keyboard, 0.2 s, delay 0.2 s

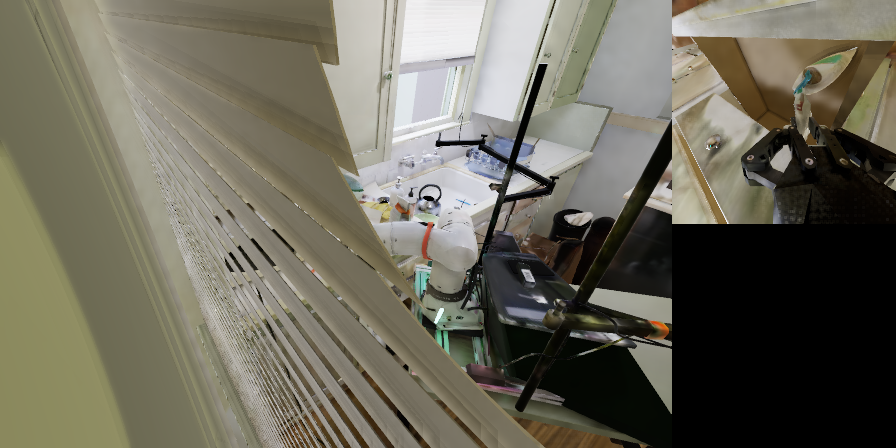R 219 1349 1034, 19 62 76, -72 61 -32, 28. Camera 938, 0 56 83, 100 0 0

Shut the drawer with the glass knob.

> d8 r16 s8 k2 e3 l1 z21
